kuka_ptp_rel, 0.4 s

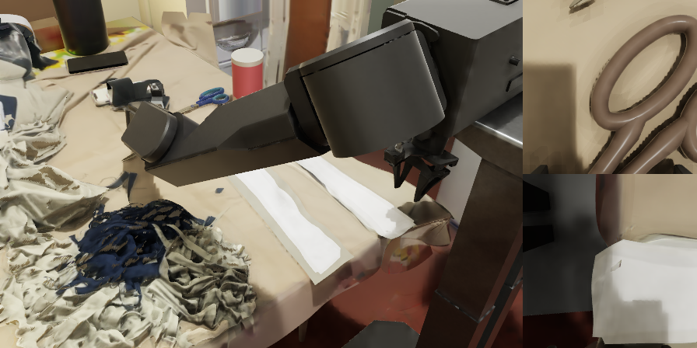R joints -40 39 113 -145 -22 -26 81, 95 -86 110, 2 25 -97, 100 -6 0, 44. L joints 54 -10 -49 25 35 -29 -29, 652 120 13, 48 -42 -77, -65 -76 1, 54. Camera -284 582 735, 60 -49 -63, -64 -77 0

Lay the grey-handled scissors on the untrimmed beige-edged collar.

R: GRIP(44.6)
L: PTP_REL {A1 -2.19, A2 -1.82, A3 0.63, A4 5.81, A5 0.73, A6 1.82, A7 -2.61}
L: GRIP(44.0)
